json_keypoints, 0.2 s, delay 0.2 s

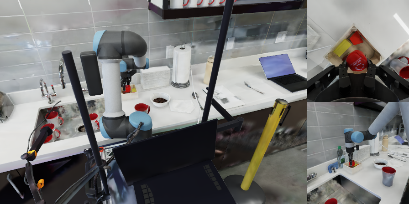R 583 -8 80, 1 0 -100, -72 70 -1, 46. Camera -750 141 885, 78 -22 -58, -27 -96 0
{"arm": {"points": [581.8, -8.2, 199.9, 606.1, -31.3, 80.1, 559.2, 14.5, 79.7]}}

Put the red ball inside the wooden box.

{"arm": {"points": [581.0, -8.0, 174.1, 590.8, -17.1, 54.2, 572.5, 0.8, 54.1]}}
